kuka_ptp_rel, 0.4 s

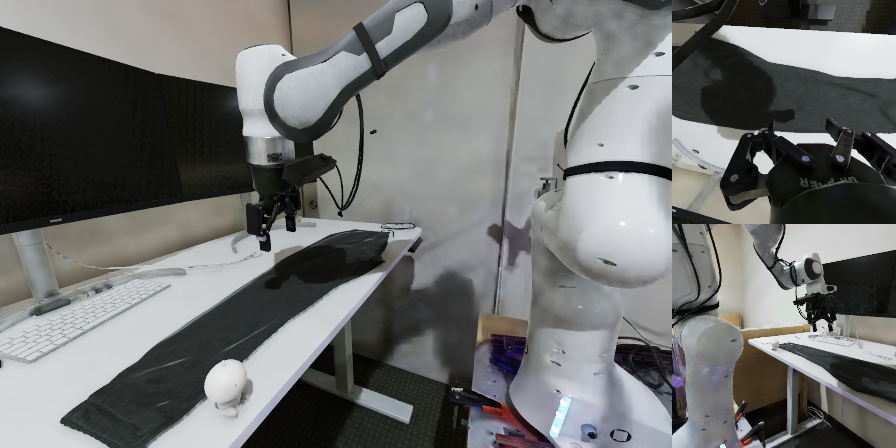R joints 6 -9 9 -127 -11 123 17, 512 104 135, 13 -15 -98, -8 98 -16, 88. Camera 133 525 300, 48 -84 -24, -87 -48 -4

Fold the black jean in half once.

PTP_REL {A1 7.69, A2 13.77, A3 5.79, A4 14.04, A5 0.18, A6 -2.96, A7 10.22}
